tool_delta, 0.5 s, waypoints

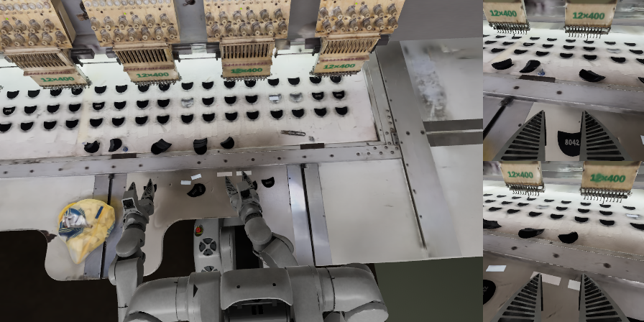R -24 1163 371, -26 56 78, 95 1 31, 58. L -387 1160 342, -16 57 80, 98 -1 20, 56. Camera 1214, 0 94 35, 100 0 0

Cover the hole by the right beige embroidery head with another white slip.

R514456517500501500505 L500500500500500500501
